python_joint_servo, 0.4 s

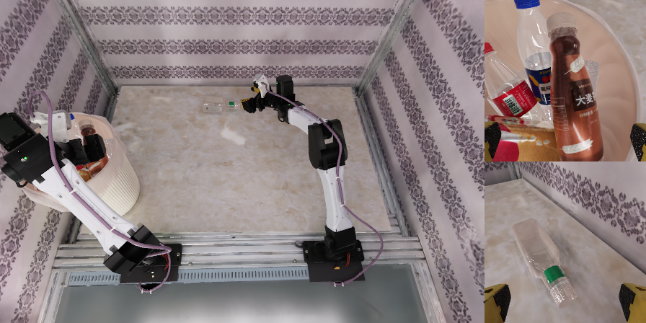R joints 15 141 108 10 -39 -14, 602 -34 118, 54 79 -31, 82 -57 -1, 78. L joints 48 67 97 -85 23 27, 202 431 350, 64 15 -75, 25 -97 1, 92. Camera -181 25 950, 49 -3 -87, -3 -100 2
right.servo_j([0.264, 2.459, 1.890, 0.171, -0.673, -0.244])
right.gripper.move(0.078)
left.servo_j([0.835, 1.164, 1.696, -1.483, 0.404, 0.469])
left.gripper.move(0.092)

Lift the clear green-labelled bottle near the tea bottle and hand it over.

right.servo_j([0.279, 2.553, 2.014, 0.056, -0.710, -0.307])
right.gripper.move(0.077)
left.gripper.move(0.093)
